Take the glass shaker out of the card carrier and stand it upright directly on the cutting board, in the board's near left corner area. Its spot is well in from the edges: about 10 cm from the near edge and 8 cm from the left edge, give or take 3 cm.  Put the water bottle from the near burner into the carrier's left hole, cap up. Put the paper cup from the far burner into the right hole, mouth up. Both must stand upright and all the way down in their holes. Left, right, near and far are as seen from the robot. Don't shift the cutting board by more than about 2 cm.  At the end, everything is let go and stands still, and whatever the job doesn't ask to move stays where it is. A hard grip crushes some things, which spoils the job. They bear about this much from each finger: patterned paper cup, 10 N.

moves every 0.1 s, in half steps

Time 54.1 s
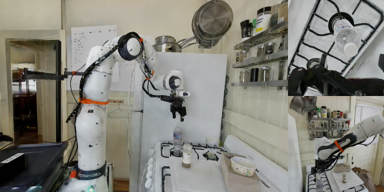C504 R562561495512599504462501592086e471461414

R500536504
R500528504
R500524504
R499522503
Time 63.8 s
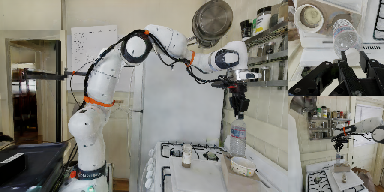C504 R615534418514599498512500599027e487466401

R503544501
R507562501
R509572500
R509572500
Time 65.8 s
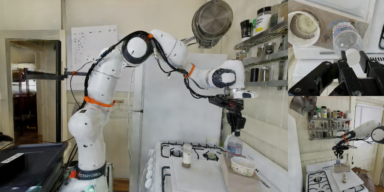C504 R614555419513599499512499599027e488467401

R514506497
R513504498
R508502498
R506502499
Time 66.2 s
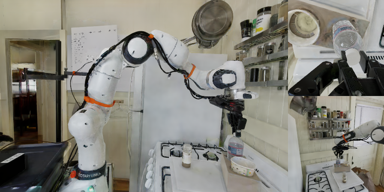C504 R615555418514599499513499599027e489467401

R506502499
R506502499
R504502500
hold
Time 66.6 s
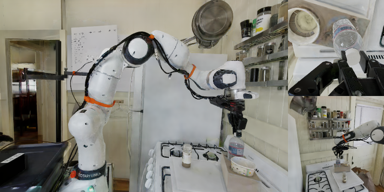C504 R615555418514599499512499599027e489468401

hold
hold
hold
hold
R497502499498502501521
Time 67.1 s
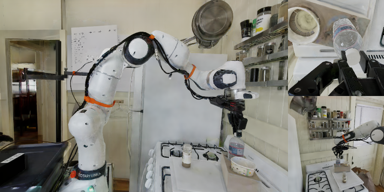C504 R616555418515599498512500599027e489468401

R497502499498502501521
R498502501499500503521
R498500501501500502514
R496500502501500502505
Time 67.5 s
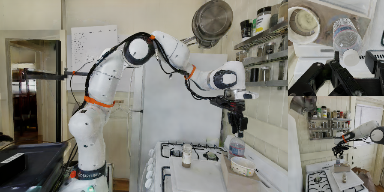C504 R616556418515599498513500599048e490468401

R496498500
R494498501
R494498501
R494498501
R496498500
R496498502
hold
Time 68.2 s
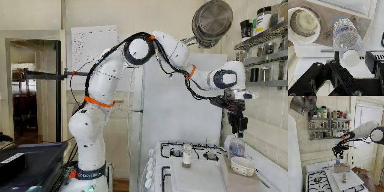C504 R616556418514599498513501599048e490468401

R496478502500500500539
R496458502502500499539
R484428504502500499536
R468406507502500499527
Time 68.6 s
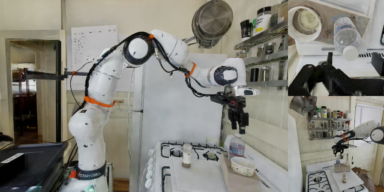C504 R615550418514599497513501599072e488467401

R457408508502500499518
R452416511502498499509
R462448510
R474476506
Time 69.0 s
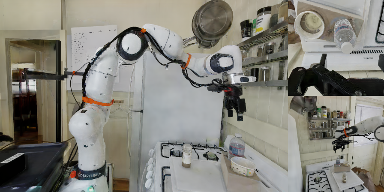C504 R611538419515599497513501599086e483464401

R485498505
R488510504
R488510504
R491508504
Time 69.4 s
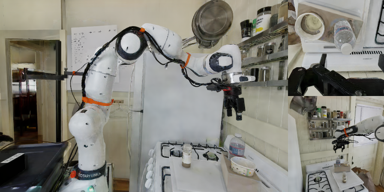C504 R610538419514599497513501599086e482464401

R493504504
R495500503
hold
hold
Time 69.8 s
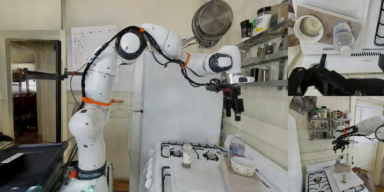C504 R609538419513599498514501599086e482464401

hold
hold
hold
R504502498
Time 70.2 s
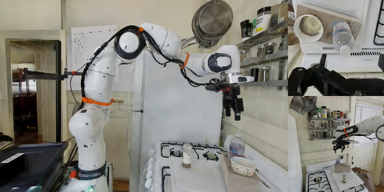C504 R609538419514599498513500599086e481463401

hold
hold
hold
hold
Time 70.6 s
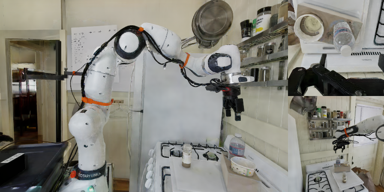C504 R609538419515599498513500599086e481463401

hold
hold
hold
hold
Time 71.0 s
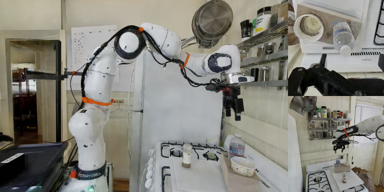C504 R609538419515599498512500599086e481463401

hold
hold
hold
hold
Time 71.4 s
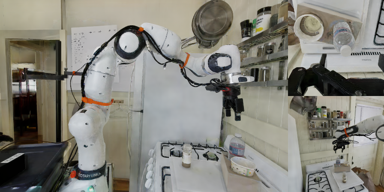C504 R609538419515599498513500599086e481463401

hold
hold
hold
hold
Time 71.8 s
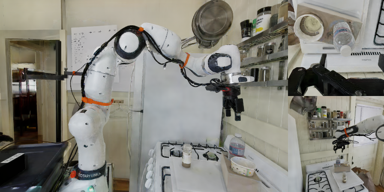C504 R609538419515599498513500599086e481463401

done
